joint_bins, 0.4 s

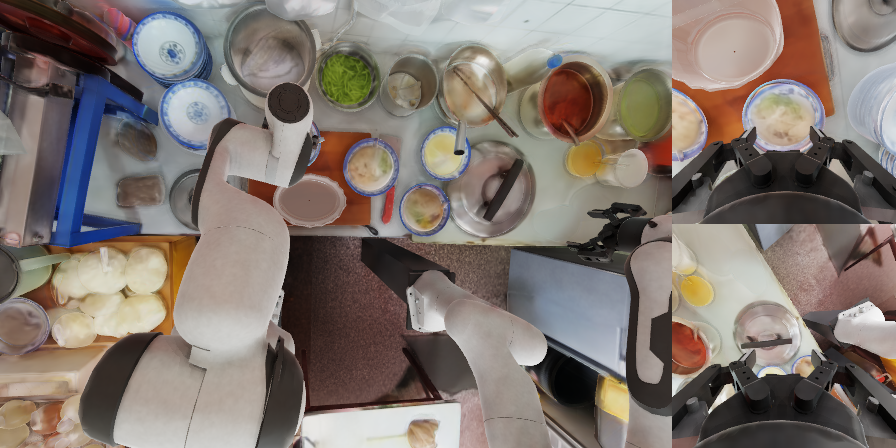R joints -22 -44 -14 -148 -10 104 51, 255 -508 350, -1 0 -100, -82 57 1, 85. L joints -17 4 4 -140 -1 145 139, 475 194 133, 1 0 -100, 29 96 0, 83. Camera 318 185 969, -9 -14 -99, 2 -99 14

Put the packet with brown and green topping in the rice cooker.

128 128 128 128 128 128 128 255 128 128 128 128 128 128 128 251
